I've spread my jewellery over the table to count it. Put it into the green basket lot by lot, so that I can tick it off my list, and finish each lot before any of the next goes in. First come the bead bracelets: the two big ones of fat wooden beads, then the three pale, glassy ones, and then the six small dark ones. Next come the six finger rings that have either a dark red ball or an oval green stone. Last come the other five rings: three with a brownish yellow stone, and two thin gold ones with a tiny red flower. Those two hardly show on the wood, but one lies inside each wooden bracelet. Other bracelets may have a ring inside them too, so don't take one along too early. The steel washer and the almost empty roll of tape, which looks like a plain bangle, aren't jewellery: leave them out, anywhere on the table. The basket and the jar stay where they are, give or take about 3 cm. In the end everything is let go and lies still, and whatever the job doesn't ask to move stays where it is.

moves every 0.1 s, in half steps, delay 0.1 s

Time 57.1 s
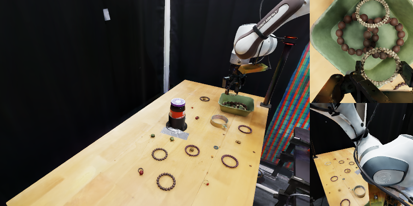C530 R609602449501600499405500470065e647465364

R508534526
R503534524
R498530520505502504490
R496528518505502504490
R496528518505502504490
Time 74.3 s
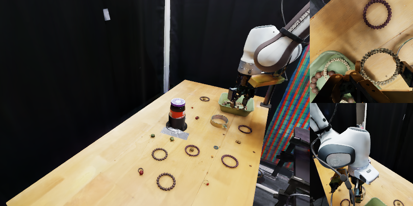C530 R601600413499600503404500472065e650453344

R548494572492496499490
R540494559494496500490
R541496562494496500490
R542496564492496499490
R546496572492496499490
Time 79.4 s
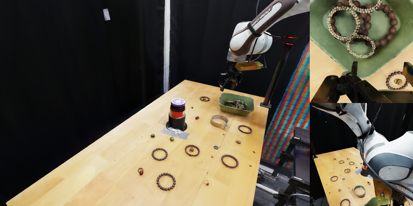C530 R600599455496600500405496469074e643467365

R436520547499504491500
R426520552499504491500
R440518543498502493500
R441532544498502493500
R446546543499504491500
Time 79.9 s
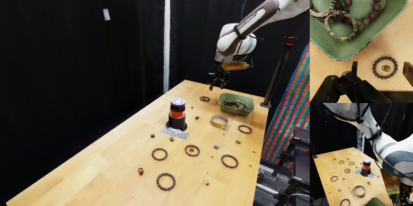C530 R588602462496600500405496469074e637476371

R443552545499504491500
R452562537499504491500
R463564530499504491500
R478560522501504492500
R489542515501504492500
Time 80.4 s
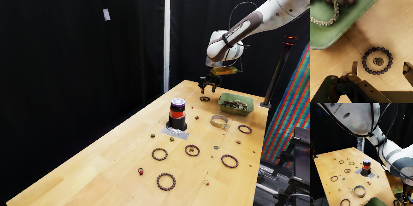C530 R580612467497600499405497470074e632486376

R492532510500502494500
R495526509500502494500
R496524507502502494500
R499524504502502494500
R499518504502504494500
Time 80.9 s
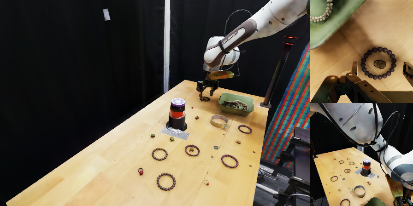C530 R579617468498600499405497470074e630491379

R499518504502504494500
R498518506502504494500
R498520506504502495500
R498518506
R498514506
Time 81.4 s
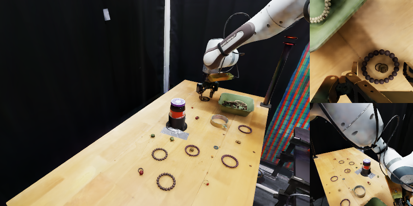C530 R579620468498600498405498470074e630493379

R496508507
R496504507
R496504507
R496504505
R499504504
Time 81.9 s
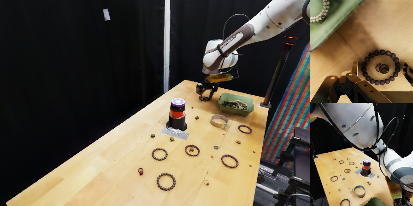C530 R579621468499600499404499470074e630494380

hold
hold
hold
hold
hold
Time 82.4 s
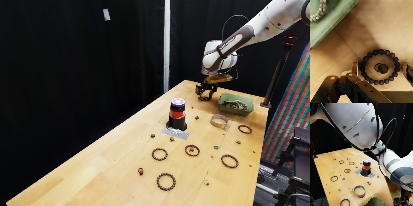C530 R579621468500600500404500471074e629494380

hold
hold
hold
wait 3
R499500497498500499460
R499500497498500499460
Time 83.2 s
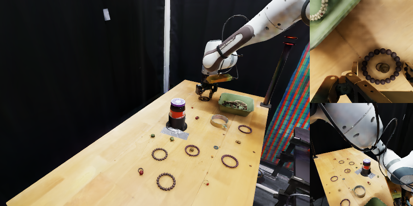C530 R579621469500600500404500471071e629494380

R499500497498500499460
R501500498498500499460
R501500496498500499460
R501500496498500499460
hold
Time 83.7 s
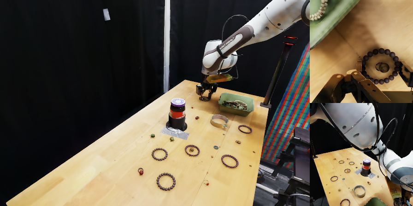C530 R579621469500600500404500471062e629494380

hold
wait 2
R501484498
R501470498
R506442494
R514416483
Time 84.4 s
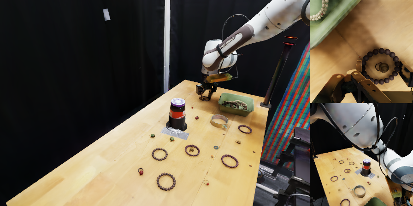C530 R579620469500600499404500471062e630492379

R540398456
R566390427
R581408407
R589426396
R587444396
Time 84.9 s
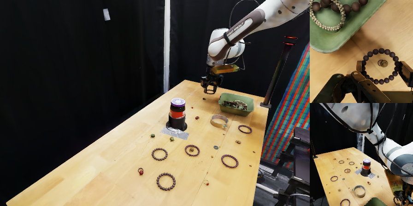C530 R588604461501600498404500473062e635479372

R585458401503496503490
R584464405505496504490
R581466407505494504490
R561470429507494504490
R561474429507494504490
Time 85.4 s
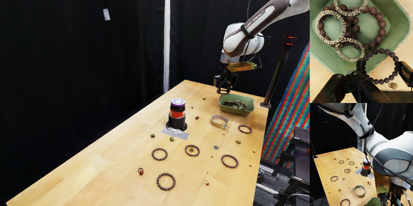C530 R599600448501600496404500473062e641467363

R563476428507494504490
R572480422507494504490
R575494419507496504490
R572506421507496504490
R563512430507494504490
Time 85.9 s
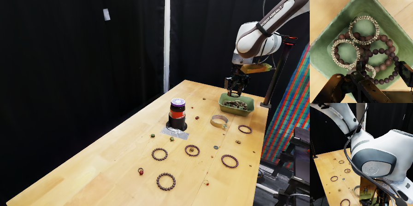C530 R611600435501600496404500473062e647460356

R550522445507494504490
R536526459507494504490
R528528471507496504490
R518518483507496504490
R512516489507496504490
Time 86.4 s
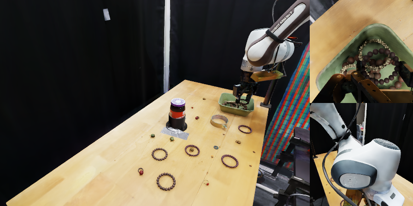C530 R616605429502600497404501473062e648458354

R508518494507496504490
R506520496507496504490
R505522497505496504490
R503516499504496506490
R500514500504496506490
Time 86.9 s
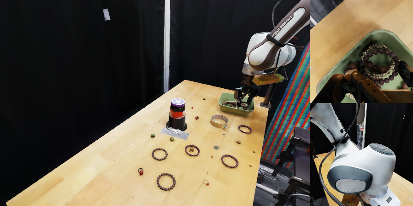C530 R617609428502600497404501473062e647459355

R500514500506496506490
R500516500506496506490
R498514499506496506490
R498508499504498506490
R498504499504498506490
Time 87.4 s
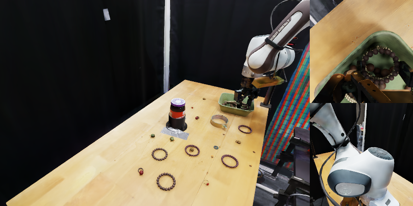C530 R618611428503600497404502472062e647460357

R498500499504498506490
R497498501504498506490
R497498501504498506490
R498498499504498506490
hold
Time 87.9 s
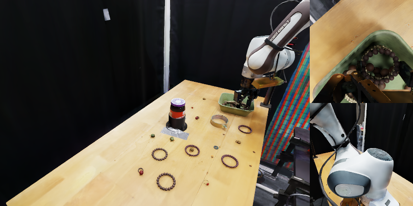C530 R617612428501600499404500472062e647460357

R502498494
R502496494
R502496494
R501496496
R498496499
